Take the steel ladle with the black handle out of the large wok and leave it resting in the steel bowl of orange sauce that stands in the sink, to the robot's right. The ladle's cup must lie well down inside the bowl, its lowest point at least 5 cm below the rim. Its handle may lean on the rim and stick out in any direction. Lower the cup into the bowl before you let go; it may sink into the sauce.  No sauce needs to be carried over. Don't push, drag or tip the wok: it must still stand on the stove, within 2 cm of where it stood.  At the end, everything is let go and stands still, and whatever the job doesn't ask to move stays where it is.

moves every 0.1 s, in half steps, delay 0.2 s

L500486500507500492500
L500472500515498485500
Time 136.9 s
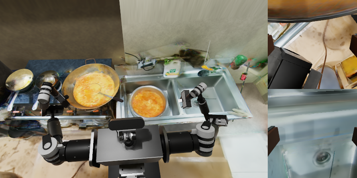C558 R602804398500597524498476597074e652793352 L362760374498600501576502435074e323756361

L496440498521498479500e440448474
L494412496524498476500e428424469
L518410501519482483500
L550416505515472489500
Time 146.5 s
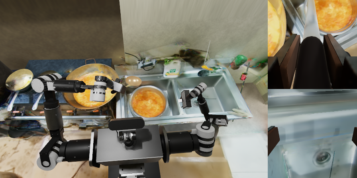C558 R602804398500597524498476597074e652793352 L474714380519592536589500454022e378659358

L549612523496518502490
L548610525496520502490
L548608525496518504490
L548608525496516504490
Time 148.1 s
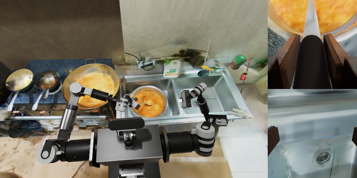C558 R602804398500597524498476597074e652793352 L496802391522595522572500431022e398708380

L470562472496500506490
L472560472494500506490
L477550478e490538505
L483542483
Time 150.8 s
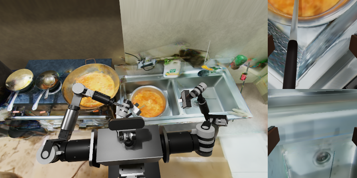C558 R602804398500597524498476597074e652793352 L497796376518597519572500431073e403707379

hold
hold
hold
hold
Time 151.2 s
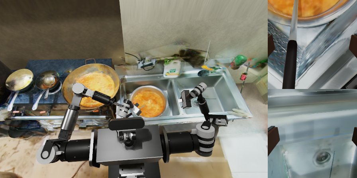C558 R602804398500597524498476597074e652793352 L497796376518597519572500431073e403706379

hold
hold
hold
hold
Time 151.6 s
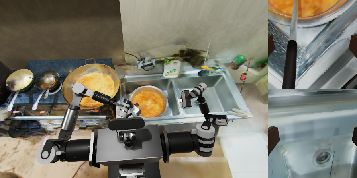C558 R602804398500597524498476597074e652793352 L497796376518597519572500431073e403706379

hold
hold
hold
hold
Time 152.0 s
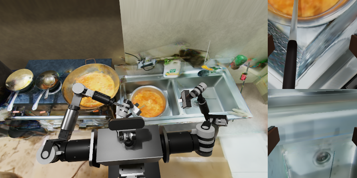C558 R602804398500597524498476597074e652793352 L497796376518597519572500431073e403706379

done
